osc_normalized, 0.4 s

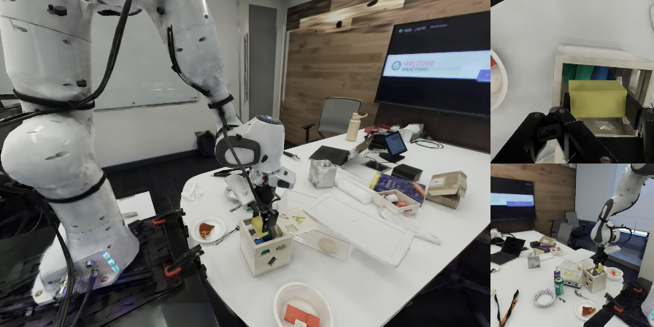R 422 -116 188, -3 2 -100, 9 100 2, 60. Camera 126 -511 649, 46 77 -44, 86 -52 0

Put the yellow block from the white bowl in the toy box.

[-0.003, 0.074, -0.001, -0.006, -0.002, -0.064, 0.55]
